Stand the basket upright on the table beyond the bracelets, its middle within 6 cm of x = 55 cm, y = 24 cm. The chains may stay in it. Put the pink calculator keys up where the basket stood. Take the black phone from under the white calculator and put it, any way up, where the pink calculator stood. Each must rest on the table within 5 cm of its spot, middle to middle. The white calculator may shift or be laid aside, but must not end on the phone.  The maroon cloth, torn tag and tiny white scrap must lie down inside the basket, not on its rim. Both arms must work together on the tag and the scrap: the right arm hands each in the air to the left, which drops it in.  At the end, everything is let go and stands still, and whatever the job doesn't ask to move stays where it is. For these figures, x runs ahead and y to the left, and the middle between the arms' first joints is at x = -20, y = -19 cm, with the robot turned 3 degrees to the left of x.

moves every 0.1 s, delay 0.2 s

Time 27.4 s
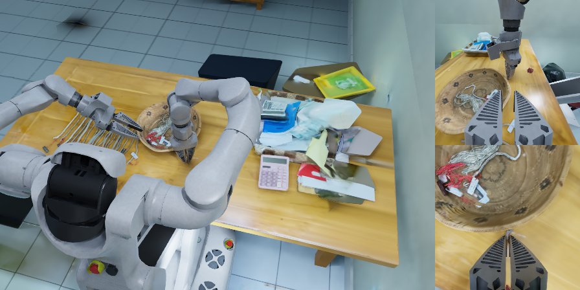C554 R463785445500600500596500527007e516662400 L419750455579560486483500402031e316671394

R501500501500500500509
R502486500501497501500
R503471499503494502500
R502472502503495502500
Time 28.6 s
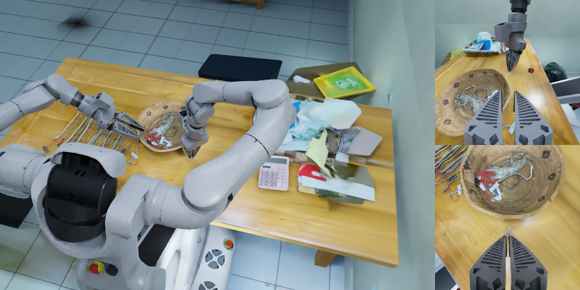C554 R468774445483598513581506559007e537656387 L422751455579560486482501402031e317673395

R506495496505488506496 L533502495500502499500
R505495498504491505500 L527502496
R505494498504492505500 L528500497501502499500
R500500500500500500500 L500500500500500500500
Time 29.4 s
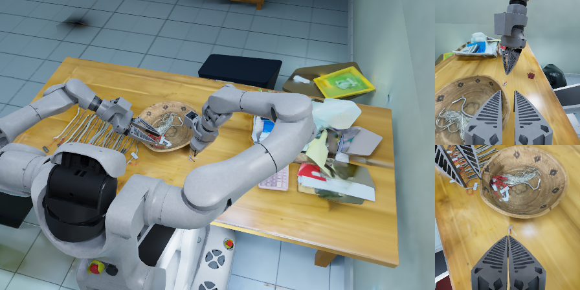C554 R471772444471594517567507574000e546657378 L436754451579559482478499402031e321681398

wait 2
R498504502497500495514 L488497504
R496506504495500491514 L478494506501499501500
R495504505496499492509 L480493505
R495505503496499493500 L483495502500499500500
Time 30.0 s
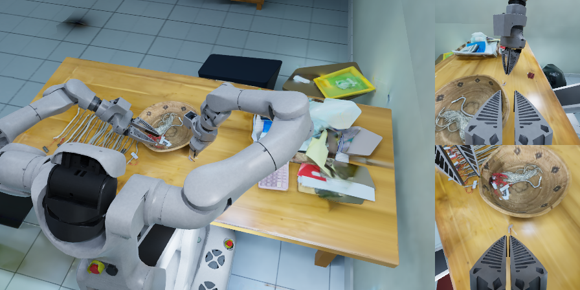C554 R471773444477596514568506573013e542657382 L433753452578560483479500402031e320679397

R496505503496500494500 L485494502500498500500
R495504503497500494500 L485496502
R496503502498500495500 L489496501
R496502502498499496500 L491496501
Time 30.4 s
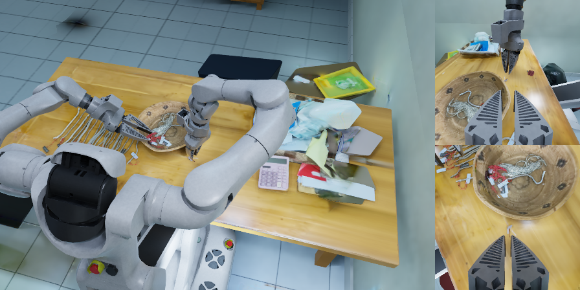C554 R470775445486599508568503573014e533656390 L426752454578561485481500402031e318675395

R497501501498499497500 L493496501500499499500
R496502501497500497508 L496497500
R495503501496500496508
R494504501496500495500 L501498500
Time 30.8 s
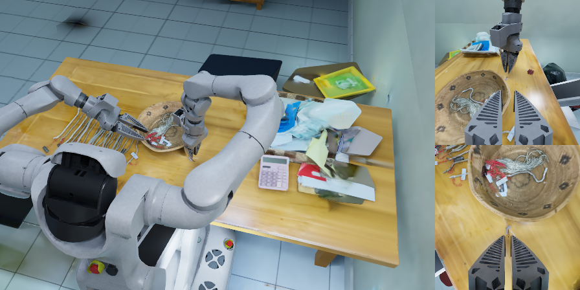C554 R470776446492599506568502574017e527656395 L423751454578560486482500402031e317674394

R493504501496500494500 L501497501
R494503501497500495500 L501497501
R496502500e486495506 L501497500
R498501499e494494502 L501498501
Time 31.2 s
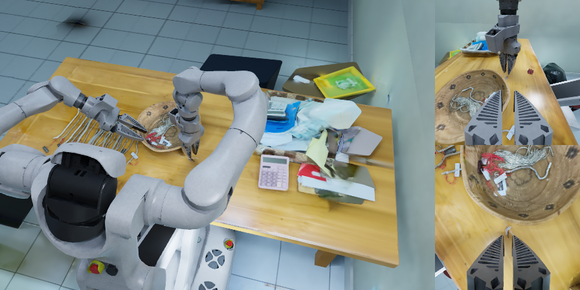C554 R469777447499600501568500573021e519657399 L423751454579560486482500402031e316673394

R498498503
R498498502
R498499501
hold
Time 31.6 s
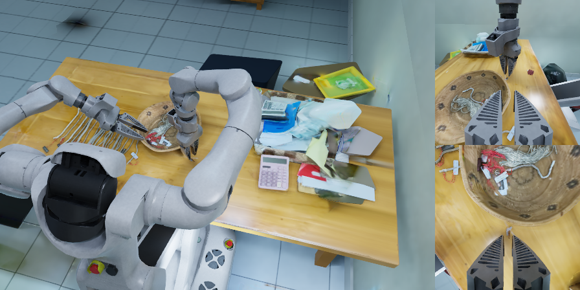C554 R468777447500600500568500574021e516656400 L424750454579560486482500402031e316673394

hold
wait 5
R501506500
R501511500
R502513499500499499500
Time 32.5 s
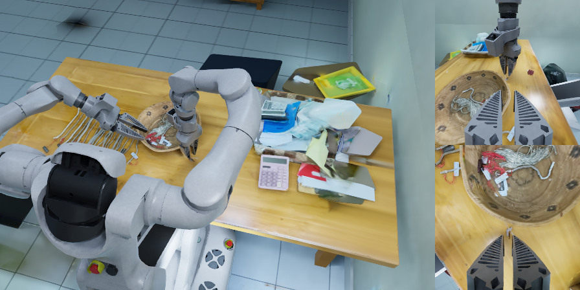C554 R468777447499600500568500573021e516656400 L424750454579560486482500402031e317673394

R501512499
R501511499
R502510499500499500500e498498501
R502508499e498497501
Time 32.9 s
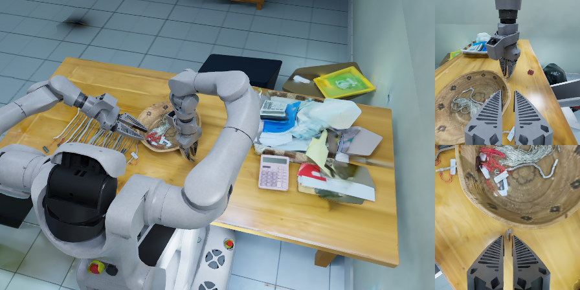C554 R467781447500600501568500574021e515657401 L424750454579560486482500402031e317673394

R500504502
R500505499
R502506499
R502506499
